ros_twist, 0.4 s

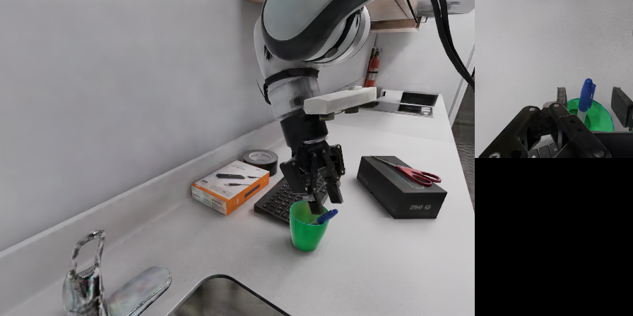R 521 -33 122, -47 17 -87, 33 94 0, 48. Camera 448 341 374, 53 -74 -42, -82 -58 -1

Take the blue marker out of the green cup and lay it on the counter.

twist: {linear: {x: -0.015, y: 0.005, z: -0.026}, angular: {x: 0.00, y: 0.01, z: 0.00}}
gripper: {position: 0.034}
